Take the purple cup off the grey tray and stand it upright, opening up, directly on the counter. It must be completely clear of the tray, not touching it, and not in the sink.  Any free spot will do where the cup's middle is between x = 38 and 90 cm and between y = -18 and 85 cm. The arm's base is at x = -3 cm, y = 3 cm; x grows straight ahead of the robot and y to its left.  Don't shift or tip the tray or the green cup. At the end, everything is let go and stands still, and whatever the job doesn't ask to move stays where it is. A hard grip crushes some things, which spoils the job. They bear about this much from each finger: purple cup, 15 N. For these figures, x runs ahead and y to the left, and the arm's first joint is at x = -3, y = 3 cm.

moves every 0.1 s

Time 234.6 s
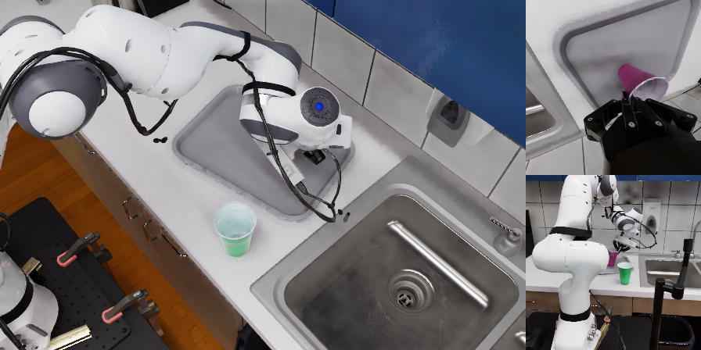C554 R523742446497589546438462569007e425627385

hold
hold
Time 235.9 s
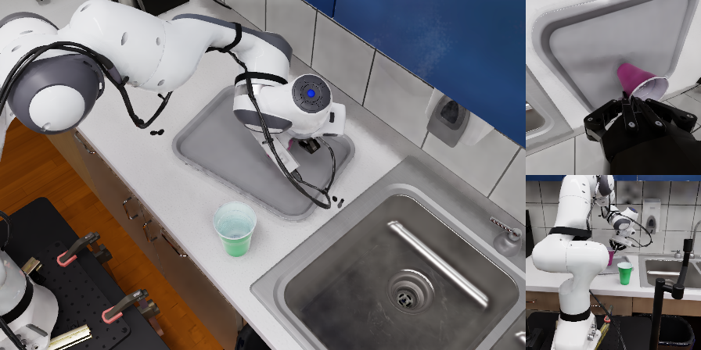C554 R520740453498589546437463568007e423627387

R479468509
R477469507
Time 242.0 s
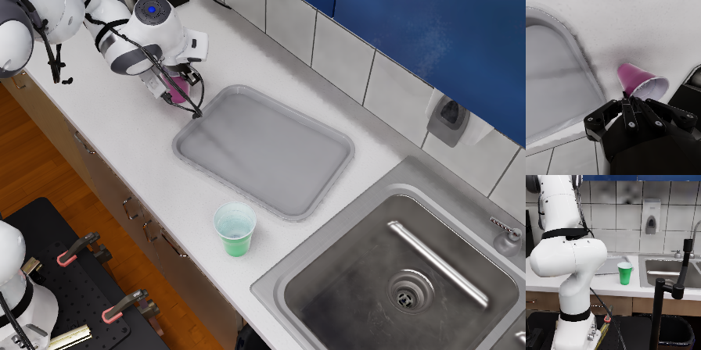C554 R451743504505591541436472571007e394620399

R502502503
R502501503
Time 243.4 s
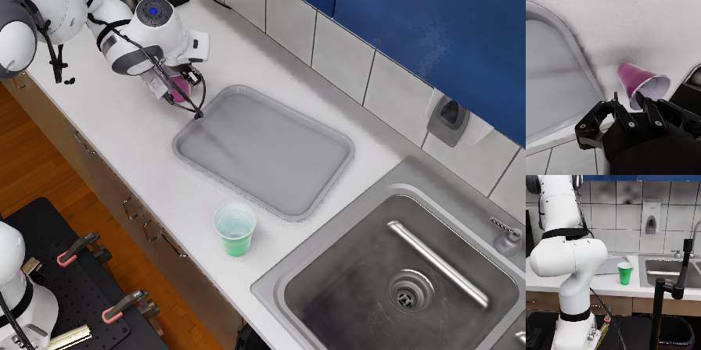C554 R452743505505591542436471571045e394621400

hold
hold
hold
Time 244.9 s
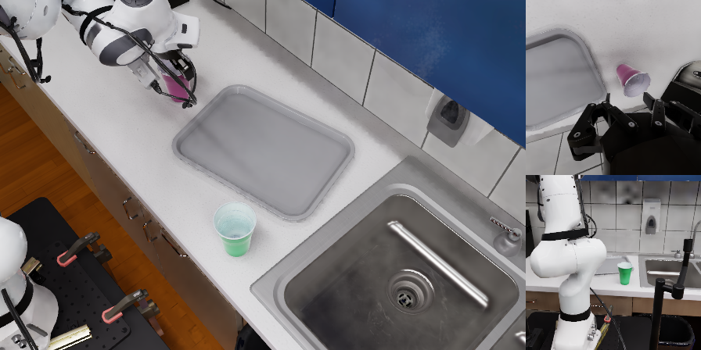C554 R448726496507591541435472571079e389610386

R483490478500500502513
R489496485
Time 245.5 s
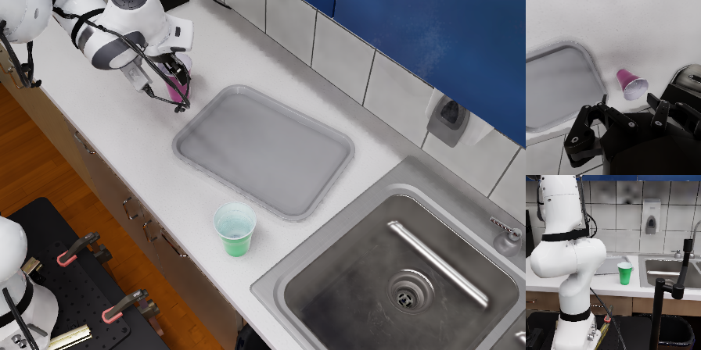C554 R445725492506591541436472571087e388608381

R497496496
R498497498
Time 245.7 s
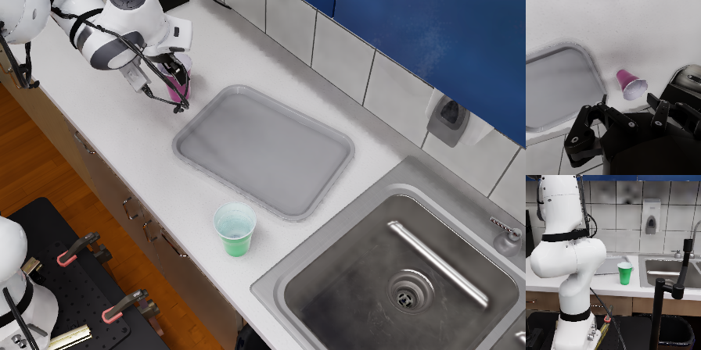C554 R445724491505591541436471571087e388608381

R499499499
hold
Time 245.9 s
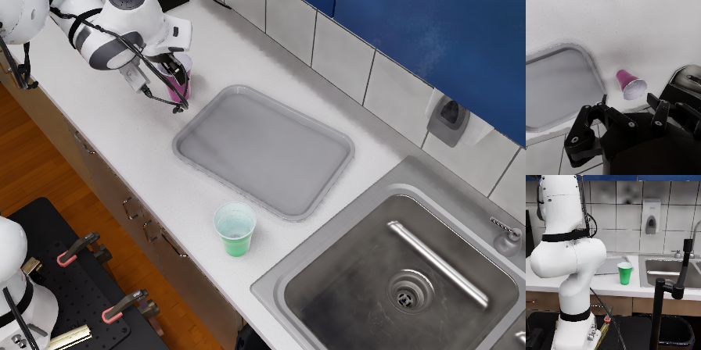C554 R445724491505591542436471571087e387608380

hold
hold
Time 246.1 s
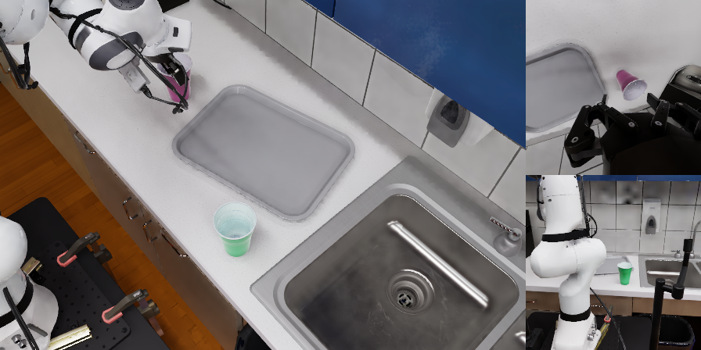C554 R445724490505591541436471571087e387608380

hold
hold
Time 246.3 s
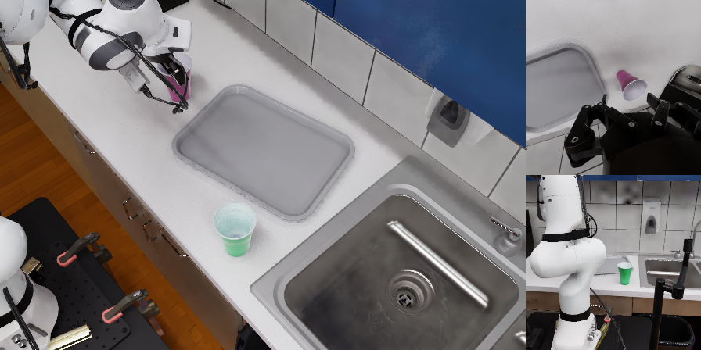C554 R445724490505591541436471571087e387608380

hold
hold
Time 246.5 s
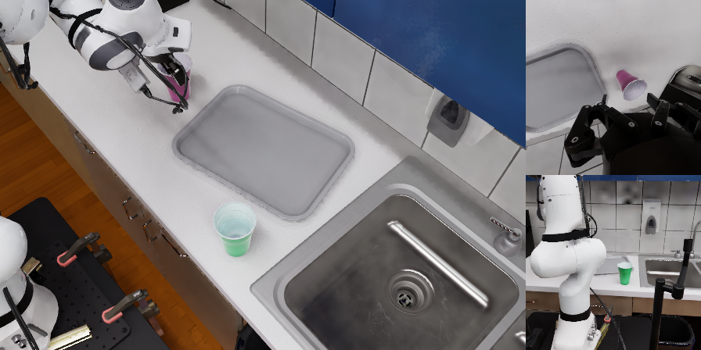C554 R445724490505591541436471571087e387608380

hold
hold
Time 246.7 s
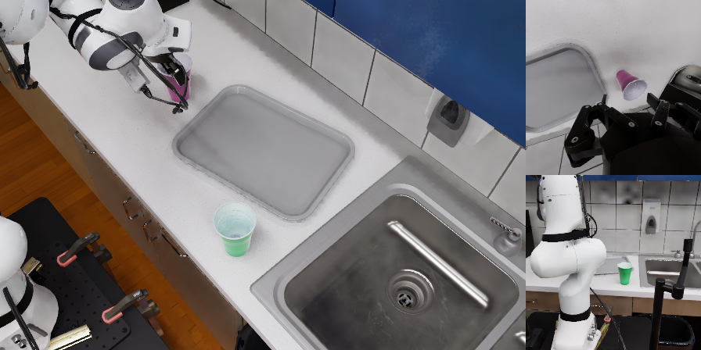C554 R445724490505591541436471571087e387608380

hold
hold
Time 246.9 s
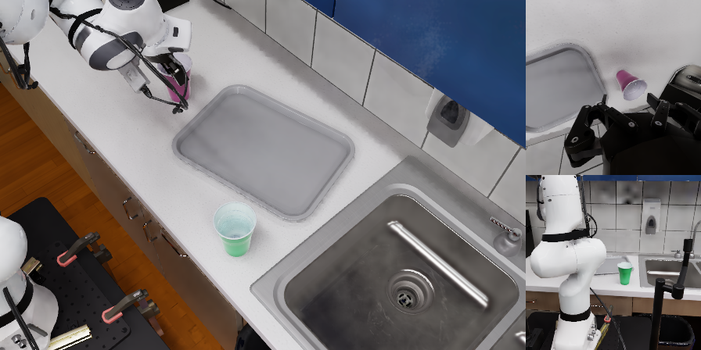C554 R445724490505591541436471571087e387608380

hold
hold
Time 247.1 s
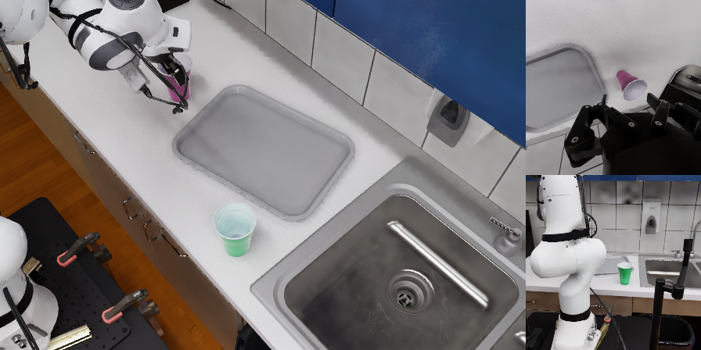C554 R445724490505591541436471571087e387608380

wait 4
R501499502
R501499502
done
